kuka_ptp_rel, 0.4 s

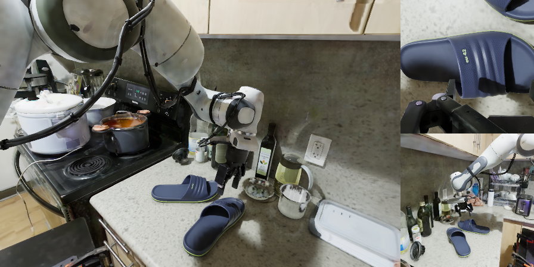R joints 4 34 -4 -98 -2 116 82, 597 -1 103, -27 -6 -96, 95 15 -28, 87. Camera 174 -359 559, 58 70 -41, 78 -62 3

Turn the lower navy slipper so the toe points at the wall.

PTP_REL {A1 5.30, A2 -2.03, A3 -0.47, A4 -2.85, A5 9.48, A6 4.86, A7 27.93}
GRIP(87.6)
